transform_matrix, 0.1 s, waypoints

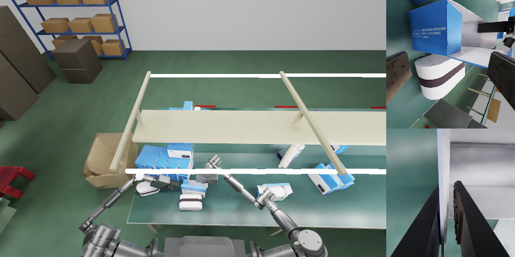R 464 -37 108, 0 2 -100, 9 100 2, 6. L 434 198 150, 1 -81 -59, -6 -59 81, 77. Camera -63 32 1364, 66 2 -75, 2 -100 -1
right matrix: -0.996 0.091 0.001 0.464 0.091 0.996 0.022 -0.037 0.001 0.022 -1.000 0.108; gripper: 0.006
left matrix: 0.998 -0.058 0.010 0.434 -0.026 -0.590 -0.807 0.198 0.052 0.806 -0.590 0.150; gripper: 0.077

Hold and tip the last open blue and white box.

right matrix: -0.996 0.084 0.004 0.463 0.084 0.996 0.023 -0.036 -0.003 0.023 -1.000 0.108; gripper: 0.004
left matrix: 0.998 -0.038 -0.056 0.405 -0.068 -0.543 -0.837 0.199 0.001 0.839 -0.545 0.135; gripper: 0.078
